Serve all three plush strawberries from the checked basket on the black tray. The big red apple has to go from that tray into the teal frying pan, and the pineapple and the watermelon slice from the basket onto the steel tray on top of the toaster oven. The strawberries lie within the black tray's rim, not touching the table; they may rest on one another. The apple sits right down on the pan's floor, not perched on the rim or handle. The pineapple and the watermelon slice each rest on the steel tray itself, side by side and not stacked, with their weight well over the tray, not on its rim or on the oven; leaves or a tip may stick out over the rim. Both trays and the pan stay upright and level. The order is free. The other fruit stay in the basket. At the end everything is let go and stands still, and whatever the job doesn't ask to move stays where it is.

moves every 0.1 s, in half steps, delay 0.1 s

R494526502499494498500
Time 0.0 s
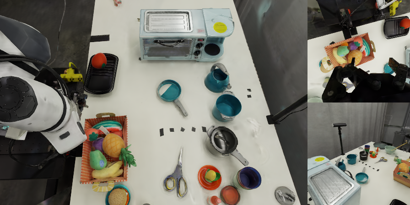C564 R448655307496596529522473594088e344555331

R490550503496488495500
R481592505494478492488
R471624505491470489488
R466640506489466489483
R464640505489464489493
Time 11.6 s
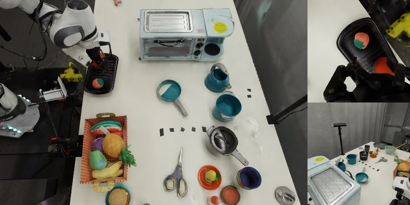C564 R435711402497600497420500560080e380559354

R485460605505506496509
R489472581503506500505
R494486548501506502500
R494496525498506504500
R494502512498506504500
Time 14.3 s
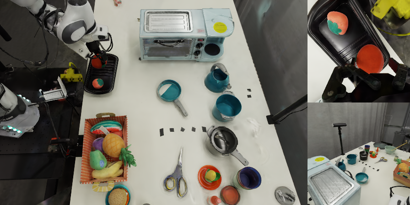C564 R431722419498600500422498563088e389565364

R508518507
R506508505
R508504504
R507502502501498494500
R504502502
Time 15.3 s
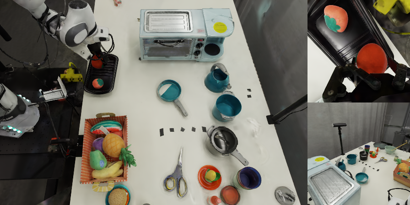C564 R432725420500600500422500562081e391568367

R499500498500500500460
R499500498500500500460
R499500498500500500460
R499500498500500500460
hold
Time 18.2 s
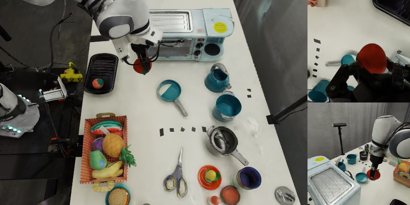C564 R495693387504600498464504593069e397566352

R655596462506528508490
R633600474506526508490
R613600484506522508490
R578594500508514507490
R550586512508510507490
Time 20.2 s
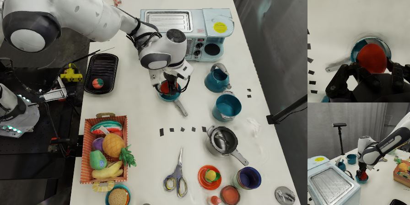C564 R524724378500600500483500599069e426595356

hold
hold
hold
hold
hold
R499498498500500500519
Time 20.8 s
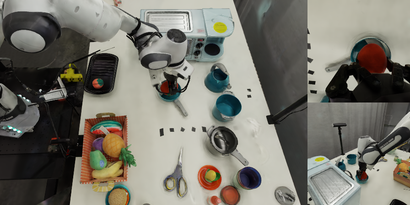C564 R524724378499600500483500598069e426595356

R499496498500500500519
R499494498500500500519
R499494498500500500513
R498462497500500500505
R496432495
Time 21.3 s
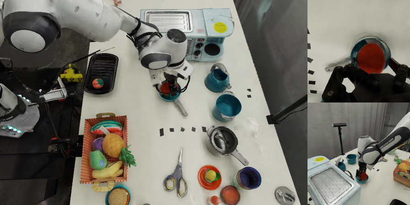C564 R524723378499600500483500598088e425594356

R467412460500510500500
R438402422500520500500
R400416380500532500500
R375428356498538501500
R362440349499544498500
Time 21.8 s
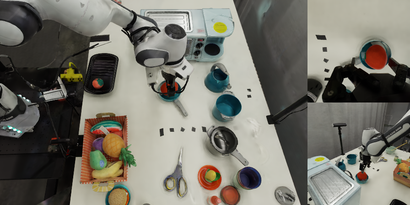C564 R519710368499600500490500600088e418584352

R360444353499546496500
R359446358501546494500
R359446361501546494500
R361446364501546494500
R364446365500546493500
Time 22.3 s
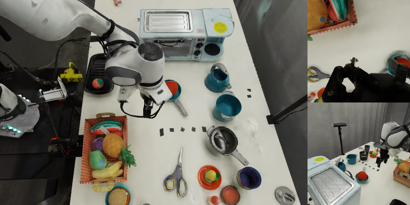C564 R497701339497600500515501599088e402568342

R368446367500546493500
R370444366498544494500
R379448371497542492500
R385450379495538494500
R407460408496530495500
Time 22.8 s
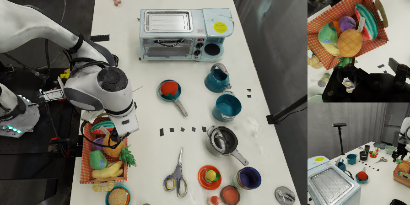C564 R476692312498600502541499591088e384558334

R427470435496524495500
R453480468496516498500
R470490487496510498500
R482496496494506499500
R486498495494506499500
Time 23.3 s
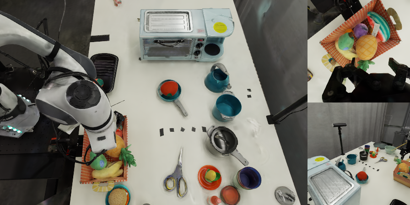C564 R466688302500600502550498587088e373556331

R489498496494504499500
R491498494494504499500
R492498496
R496498498
hold
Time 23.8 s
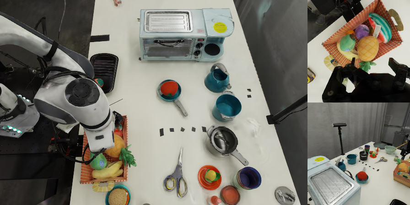C564 R465688302499600500551500586088e372555330

hold
hold
hold
hold
hold
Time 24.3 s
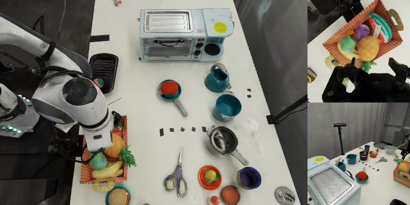C564 R465687302500600500552500585088e371555330

hold
R501532502500502500500
R500562500
R500598500501506502500
R501622502502508503500
R504616502502506503500
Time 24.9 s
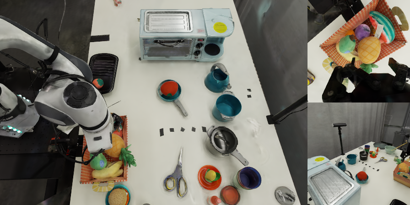C564 R464694302501600499553500585088e375556331

R507602500
R509582498
R510564500
R513542500
R513524500
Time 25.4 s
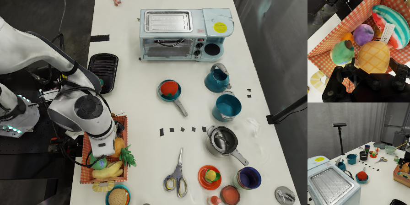C564 R463710302500600499556501583088e389560332

R514514499
R514508499
R513506500
R513508500
R509508498
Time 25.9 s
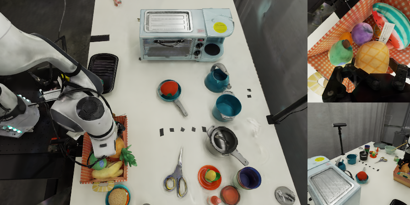C564 R464712302500600499555501583088e391561332

R505506496
R502504496501500502460
R499502498501500502460
R498498501500500500460
R497498502500500500460
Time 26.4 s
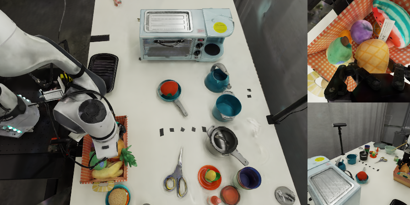C564 R465713302500600500555500584075e393562332

R497498502500500500460
R497498502500500500460
R497498502500500500460
R497498502
R497498502
R497498502
R497498502
R497498502
R497498502
R497498502
R497498502
R497498502
R497498502
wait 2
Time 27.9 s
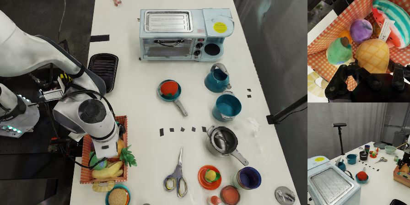C564 R465713302500600500555500584074e393562332

hold
R500468500
R501438502
R517412535500502500490
R532396569503506498490
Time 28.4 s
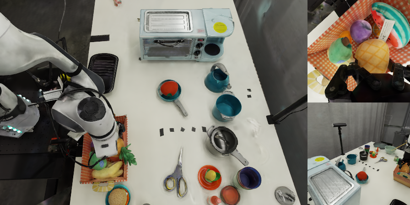C564 R465709303500600500554500584074e390561332

R551408610505506496490
R564424633504508495490
R571444645502508496490
R575456647503508498490
R578462644503508498490
